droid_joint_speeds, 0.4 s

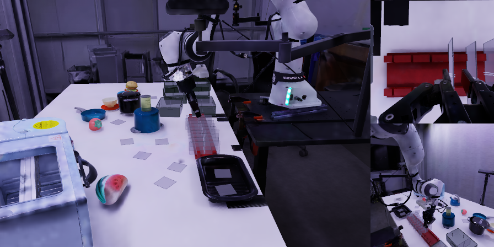R joints 6 22 4 -136 3 138 8, 390 82 71, -37 0 -93, 0 100 0, 22. Camera 500 1313 534, -4 -92 -38, -100 5 0

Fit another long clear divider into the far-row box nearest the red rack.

[0.00, 0.06, 0.00, -0.01, -0.01, 0.06, 0.00, 0.75]
